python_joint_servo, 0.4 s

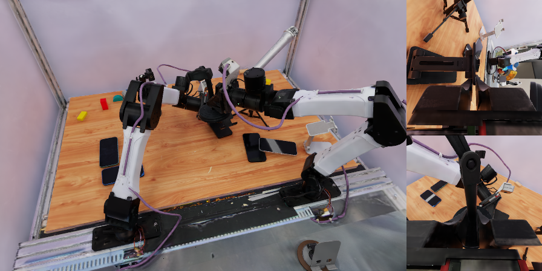R joints 49 66 45 9 9 2, 279 -29 241, 76 62 -21, 64 -77 2, 17. L joints -30 134 97 -9 68 -20, 349 -82 91, -24 -93 -28, -48 -13 87, 5. Camera -403 163 779, 69 -16 -70, -23 -97 0
right.servo_j([0.860, 1.155, 0.784, 0.154, 0.160, 0.028])
right.gripper.move(0.017)
left.servo_j([-0.520, 2.341, 1.684, -0.160, 1.189, -0.343])
left.gripper.move(0.005)

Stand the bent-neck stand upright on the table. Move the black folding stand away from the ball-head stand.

right.servo_j([0.867, 1.114, 0.818, 0.291, 0.168, 0.001])
right.gripper.move(0.000)
left.servo_j([-0.515, 2.350, 1.663, -0.137, 1.255, -0.337])
left.gripper.move(0.000)
